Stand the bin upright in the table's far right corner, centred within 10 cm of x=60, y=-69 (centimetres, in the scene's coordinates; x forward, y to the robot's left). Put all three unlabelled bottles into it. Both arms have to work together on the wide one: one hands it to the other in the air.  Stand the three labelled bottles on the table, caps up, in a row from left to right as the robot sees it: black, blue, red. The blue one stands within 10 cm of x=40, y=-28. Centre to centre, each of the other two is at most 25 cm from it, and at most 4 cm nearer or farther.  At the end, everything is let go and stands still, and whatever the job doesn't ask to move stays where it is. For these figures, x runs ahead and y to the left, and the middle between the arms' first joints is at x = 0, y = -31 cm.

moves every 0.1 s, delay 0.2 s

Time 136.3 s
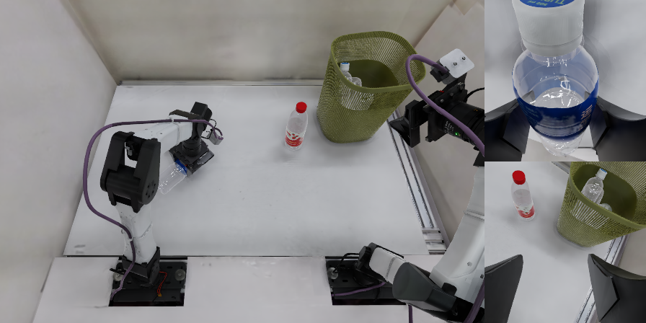C560 R586614349463541583583475550072 L448709363483598511572520434054

L502502500500500499460
L502502500500500499460
L502502500
L502502500
L502502500
L502502500
L502502500
L502502500
L502502500
L502502500
L502502500
L502502500
L502502500
L502502500
L502502500
L502494500
L502486500
L503477500501500498490
L505469501503500497490
L510460506507500493490
L515453510512500490490
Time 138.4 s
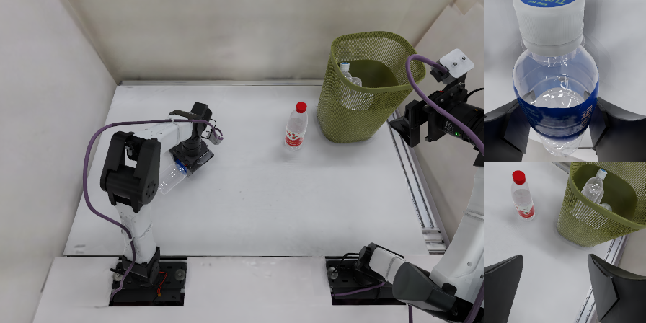C560 R586614349463541583583475550072 L448709363484598511572519433054

L520445516519499487490
L524440521524499485490
L527443523526498483490
L529451522526497482490
L532458521526497482490
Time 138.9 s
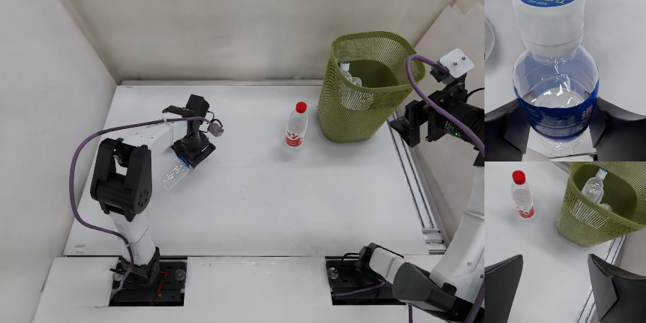C560 R586614349463541583583475550072 L454698367498597525575518436054

L534460522526498481490
L535458525528498480490
L536454529529497479490
L536452530530497478490
L538451531531497478490
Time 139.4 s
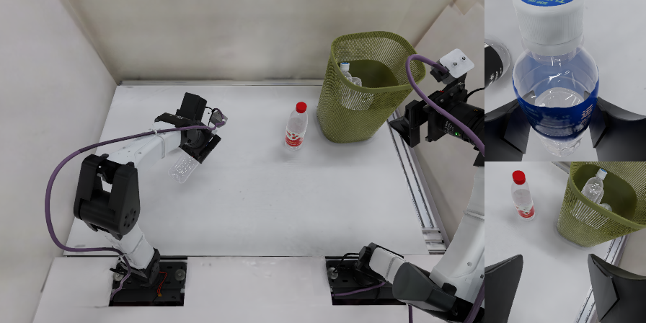C560 R586614349463541583583475550072 L462693371514589544578518441054

L538451531531497477490
L538449531531497476490
L537446532532497476490
L537443532533497475490
L537441532533497475490
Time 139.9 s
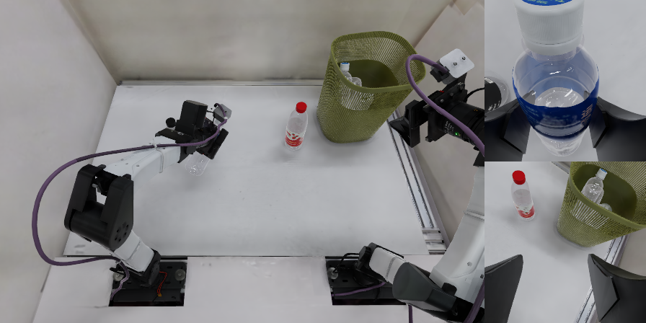C560 R586614349463541583583475550072 L473690377529571565583515446054

L537439531534498474490
L536440530533498474490
L534445528532498474490
L532453526529498475490
L530460524527498476490
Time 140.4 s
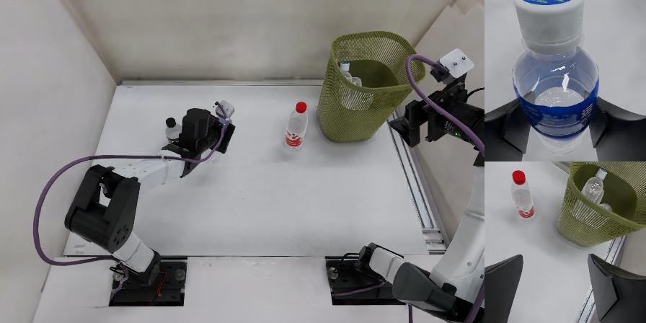C560 R586614349463541583583475550072 L484683385541542581586511451054

L526465520525498478490
L522466518524497479490
L515471514520497483490
L510475512517496486490
L505474510514496489490
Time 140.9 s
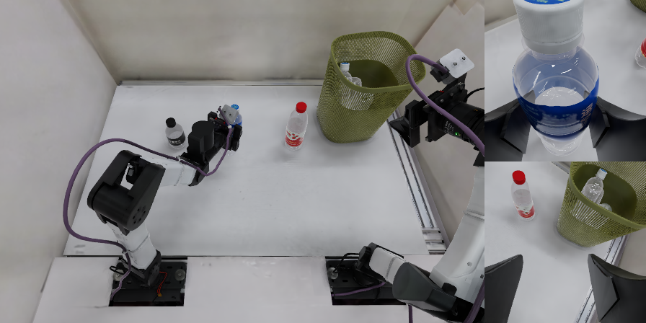C560 R586614349463541583583475550072 L494685390548515586587504450054

L503478508510496491490
L503482506508496493490
L502485505506496494490
L502487505506497494490
L501490504505497495490
